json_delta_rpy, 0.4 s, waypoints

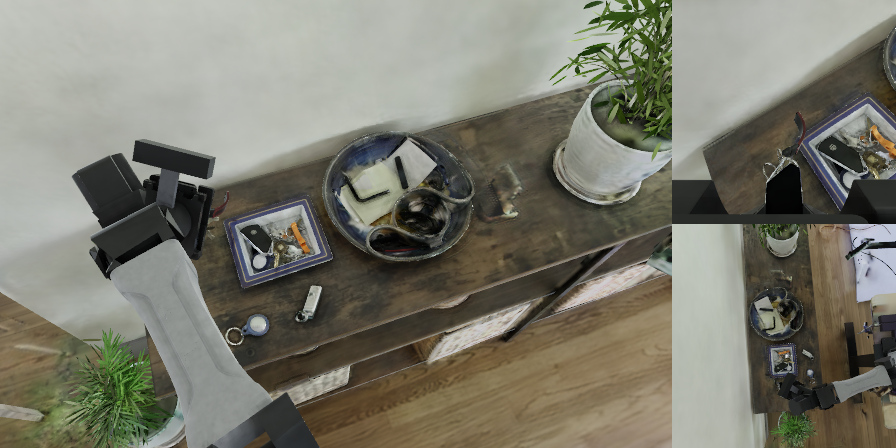R 543 109 142, 65 -25 -72, -50 -85 -16, 30. Camera 152 3 757, 47 -16 -87, -32 -95 0

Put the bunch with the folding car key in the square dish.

{"arm": {"position": {"x": 1.6, "y": 0.1, "z": 36.0}, "rotation": {"roll": 1.4, "pitch": -4.6, "yaw": -0.1}, "grip": 0.00}}
